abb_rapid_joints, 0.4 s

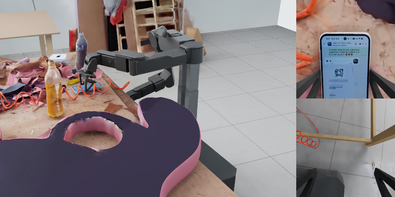R joints 16 8 1 -92 -1 1 43, 418 -254 -361, 55 -6 -83, 7 -99 12, 99. L joints 88 -2 -89 62 91 61 -68, 717 -14 25, 32 -2 -95, 2 -100 2, 79. Torso joints 80. Base. Camera 1290 1914 892, -41 -80 -43, -89 46 0
T_ROB_R: MoveAbsJ [15.6,8.2,0.9,-92.3,-0.8,1.1,43.1], vmax, fine, tool0;
T_ROB_R: g_MoveTo 99.2;
T_ROB_L: MoveAbsJ [88.3,-2.0,-89.2,61.8,91.3,61.0,-68.3], vmax, fine, tool0;
T_ROB_L: g_MoveTo 78.9;
Set_torso [80.0];
Set_base [0.0,0.0,0.0];

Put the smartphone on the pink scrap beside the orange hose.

T_ROB_L: MoveAbsJ [88.3,-1.2,-89.8,61.8,91.0,61.1,-68.2], vmax, fine, tool0;
T_ROB_L: g_MoveTo 68.1;
